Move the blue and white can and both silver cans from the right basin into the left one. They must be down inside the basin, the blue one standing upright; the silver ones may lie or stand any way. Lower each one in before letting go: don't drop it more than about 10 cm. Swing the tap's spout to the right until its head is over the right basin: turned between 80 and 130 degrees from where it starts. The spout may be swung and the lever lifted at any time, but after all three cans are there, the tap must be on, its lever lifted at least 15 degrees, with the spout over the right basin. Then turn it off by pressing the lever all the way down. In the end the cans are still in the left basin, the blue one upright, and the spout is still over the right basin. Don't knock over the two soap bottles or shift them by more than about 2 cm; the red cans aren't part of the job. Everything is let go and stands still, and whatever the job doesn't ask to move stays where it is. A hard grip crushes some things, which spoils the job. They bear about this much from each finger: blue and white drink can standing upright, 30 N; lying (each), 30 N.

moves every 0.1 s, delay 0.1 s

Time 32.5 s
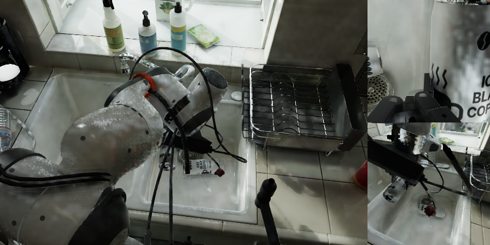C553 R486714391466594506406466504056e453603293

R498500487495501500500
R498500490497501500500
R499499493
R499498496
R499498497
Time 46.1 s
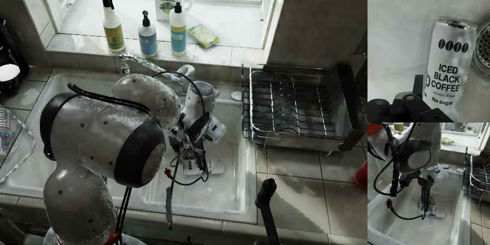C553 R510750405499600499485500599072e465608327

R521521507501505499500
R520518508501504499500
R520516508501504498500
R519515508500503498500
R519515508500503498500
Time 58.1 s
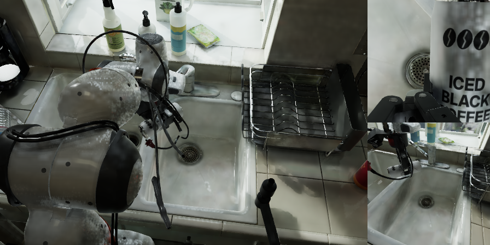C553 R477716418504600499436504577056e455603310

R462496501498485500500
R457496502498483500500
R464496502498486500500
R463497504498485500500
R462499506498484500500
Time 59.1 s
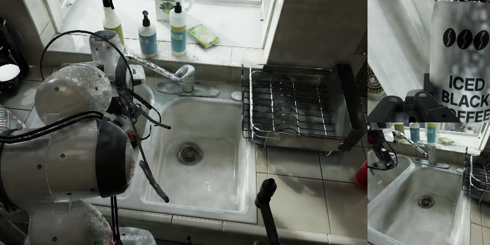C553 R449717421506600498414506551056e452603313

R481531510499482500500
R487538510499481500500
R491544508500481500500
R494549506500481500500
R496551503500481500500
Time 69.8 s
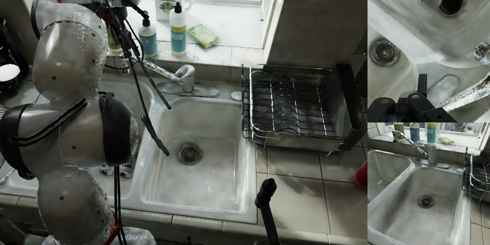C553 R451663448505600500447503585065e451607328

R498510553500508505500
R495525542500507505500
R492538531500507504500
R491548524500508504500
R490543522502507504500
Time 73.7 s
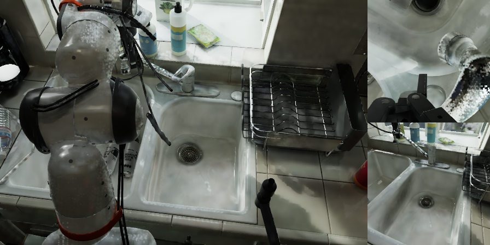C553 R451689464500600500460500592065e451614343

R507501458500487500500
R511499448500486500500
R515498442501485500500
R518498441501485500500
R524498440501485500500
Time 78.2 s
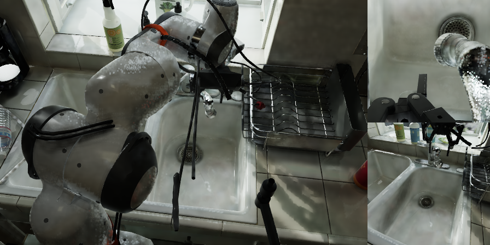C553 R519689419499600500400499506065e462605315

R498499499
R498499500
R498499500
R498499500
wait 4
R499477500505505498500
R499454500509509497500
R488449508513513497500
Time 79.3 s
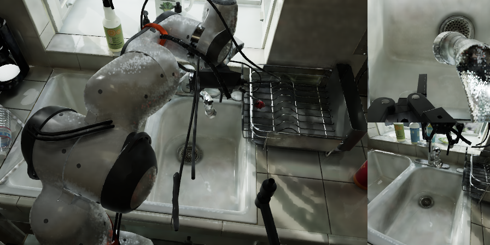C553 R519687420500600501400500507065e461604314

R476454514514515497500
R471469515513513497500
R467488521512512497500
R464503525511511497500
R461512528511511498500
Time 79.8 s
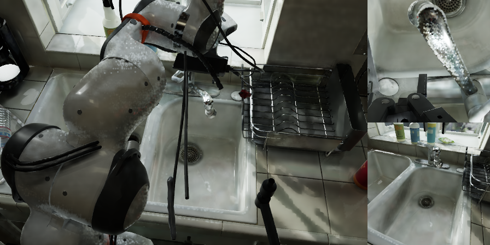C553 R512672425505599515402502521065e459603306

R471512520509509498500
R471512520509509498500
R470510521511510498500
R465510525512511498500
R471509517510508499500
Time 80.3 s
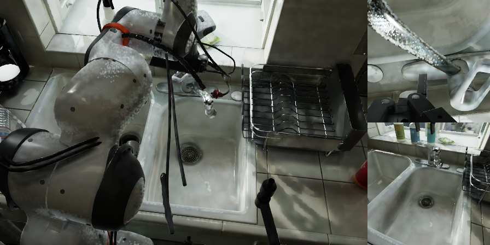C553 R500675435510597524405502531065e457603306

R478519514507506499500
R487525512506505500500
R492529513505504500500
R494525511504503500500
R497524510504503500500
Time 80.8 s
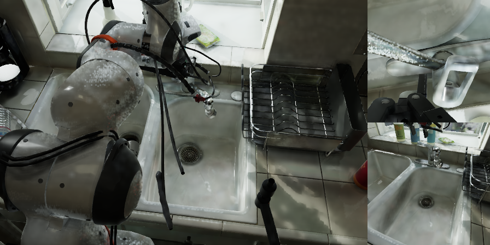C553 R493680441512595529407501536065e456603307

R498522509503502500500
R499520508503502500500
R499519508503502500500
R499517507503502500500
R499513506503502500500
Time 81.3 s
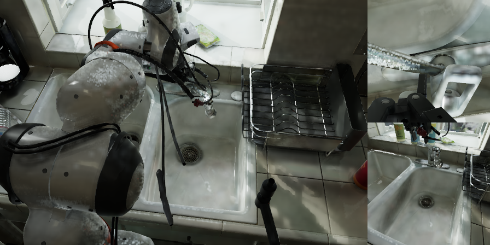C553 R493687443513595529407501537065e456603310

R500512505503502500500
R500512505503502500500
R500513505502502500500
R500513505502502500500
R500511504503502500500
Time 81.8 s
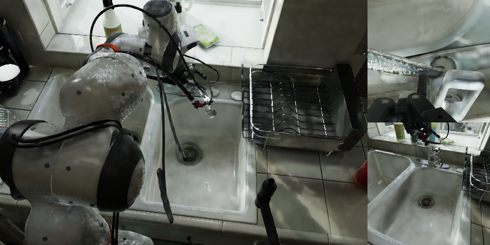C553 R493690444513595529407501537065e456603311

R500508504503502500500
R500507503503502500500
R500506502503502500500
R500505502503502500500
R500505501
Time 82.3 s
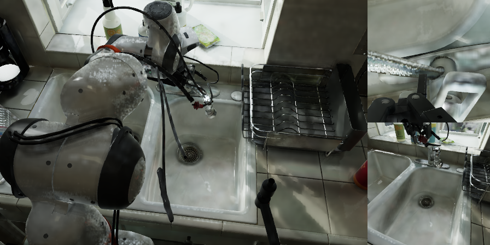C553 R493691445513594530407501537065e456604312

R500503500
hold
hold
hold
hold
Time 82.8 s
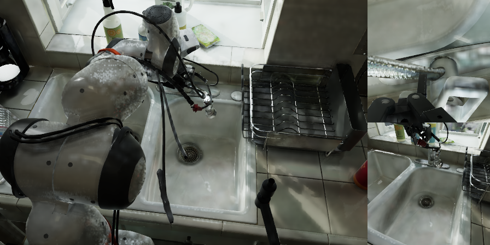C553 R494692445513594532408500539065e456604312

R499499499500500500462
R500499499500500500462
R500499499500500500466
R500499499500500500476
R500499499500500500486
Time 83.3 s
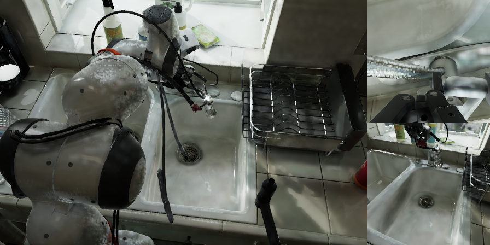C553 R493692445513594532408500539038e456604312

R500499499500500500494
R500499499500500500494
R500499499500500500494
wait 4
R500494501494500503490
R501489503489500505490
R503483506481500508490
R504479509476499510490
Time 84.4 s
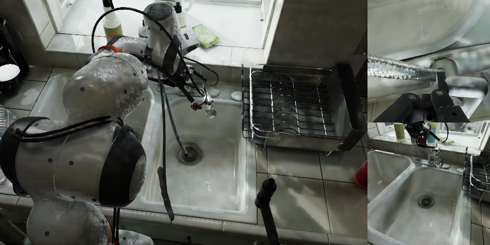C553 R494692445512595528408500539034e457604315

R505476512473498512490
R506475514472498513490
R506476517477498510490
R507476519483497508490
R505483513489497506490
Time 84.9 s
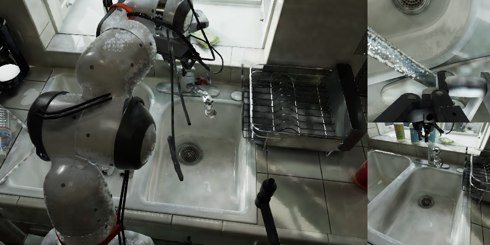C553 R495686449501600501409501541034e459609332

R502489509494497504490
R501492506497497503490
R500495503500497501490
R499497501502497501490
R499498500503497500490
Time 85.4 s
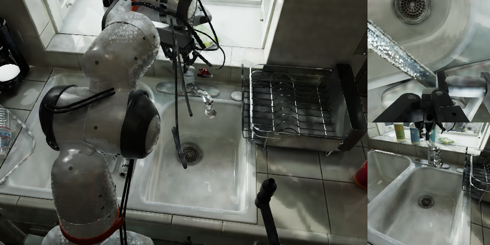C553 R496684450499600494409501541034e460613339

R499498500503497500490
R499498500502497500490
R499498500502497501490
R499498500501497501490
R499498500501497501490
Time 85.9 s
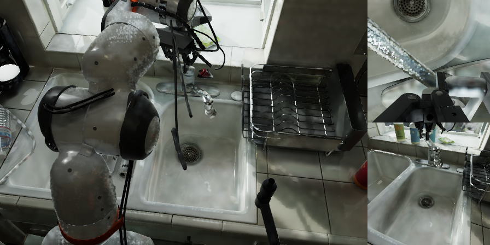C553 R496684450499600496409501541034e460612338

R498498500
R498498500
R498498500
R497498500
R497498500
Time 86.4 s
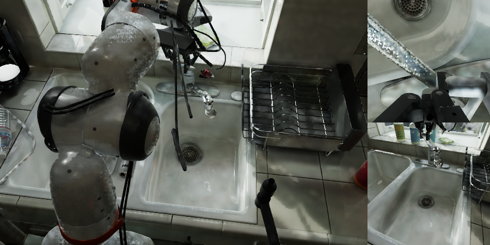C553 R496684450499600496408501538034e460612337

R497498500
R496501498504500499490
R495503496507500498490
R495506494510500496490
R494509492512501495490
R493512490512501494490
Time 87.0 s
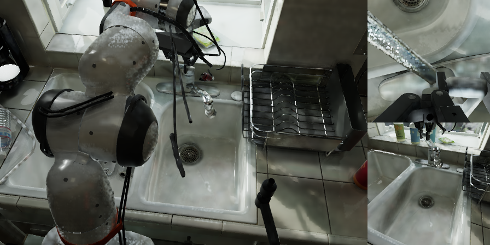C553 R496684450501600504407499538034e460610333

R493514488511502494490
R492515488511502494490
R493516488511502494490
R493516489511502494490
R493517489511502495490
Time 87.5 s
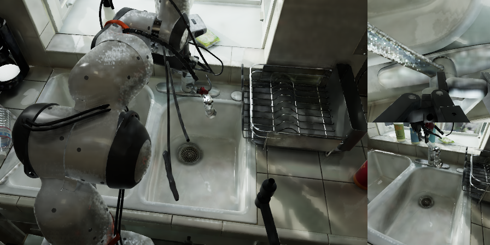C553 R495687448507598520407499537034e458605321

R493517490511502495490
R494517491511503495490
R494518491509503496490
R494518492507503497490
R495519492504502498490
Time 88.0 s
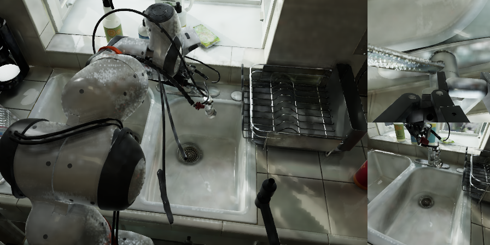C553 R494691446513593534407500537034e456603312

R495520492
R495518493
R495520493498502501490
R495522493497502501490
R495523492497502501490
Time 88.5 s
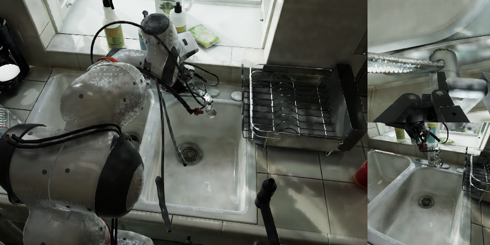C553 R494692445515591539407500537034e456603309

R495525492496502501490
R495528492496502502490
R495529491496502502490
R495529491496502502490
R495529491495503502490
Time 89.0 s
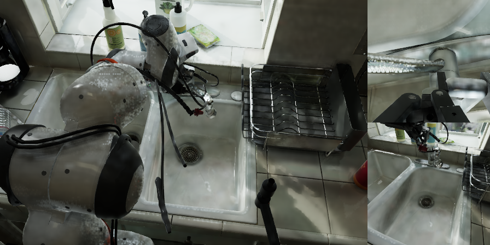C553 R494692445515590540407500536034e456603309

R495529491495503502490
R495529491495503502490
R495529491495503502490
R495529491495503502490
R495529491495503502490
R495529491495503502490
R495524492495503502490
R495519493495503502490
R495519493495503502514
R496519493495503502512
R495519493495503502512
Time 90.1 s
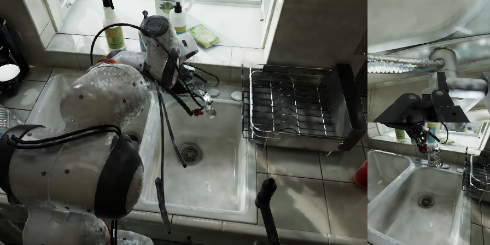C553 R494692445515590540407500536038e456603309

R497516495496503502500
R500513496496503501500
R501511497497503501500
R502509498497503501500
R502507500498502501500
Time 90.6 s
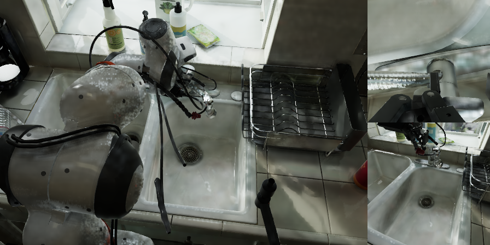C553 R492695443515592538407500537046e456603309

R503505502
R503504503
R503502504
R501478500498500500524
R498454497497500501524
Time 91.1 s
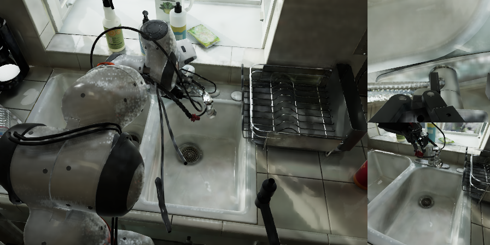C553 R492697442514592535408500538047e456603309

R494436488497500501521
R489426480497500502511
R482432465
R475440454
R478462462
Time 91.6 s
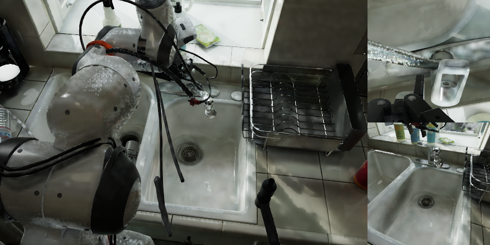C553 R491677438513594531408500539070e455603302

R484479474
R491495485
R494503492
R495505495
R495503496
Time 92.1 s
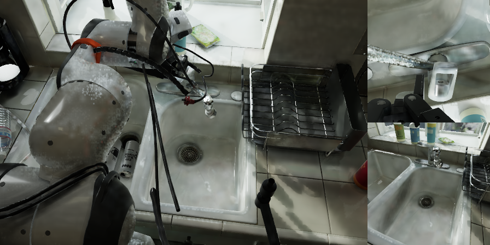C553 R487669430513594531408499539070e454603292

R496501497
R498499497
R500498498
R502498498
R503499499
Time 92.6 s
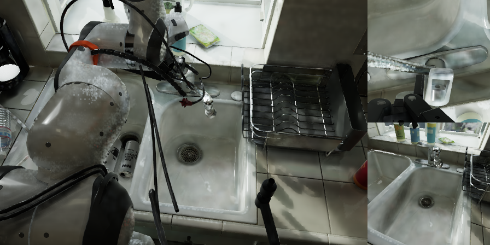C553 R485669430512594531408500539070e454603292

R502500501
R501500502
R501500503
R500500503
R501500502
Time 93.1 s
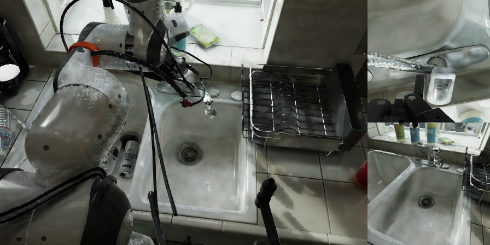C553 R486669429513594531408500539070e453603291

hold
hold
hold
hold
hold
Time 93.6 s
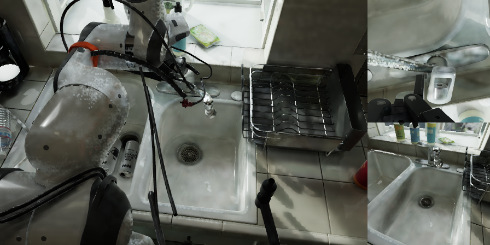C553 R486669429513594532408500539070e453603291

hold
hold
hold
hold
hold
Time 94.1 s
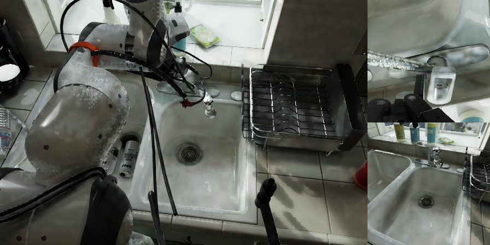C553 R486669429513594531408500539070e453603291

hold
hold
hold
hold
hold
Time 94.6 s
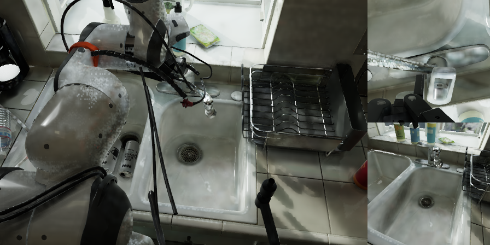C553 R486669429513594531408500539070e453603291

done
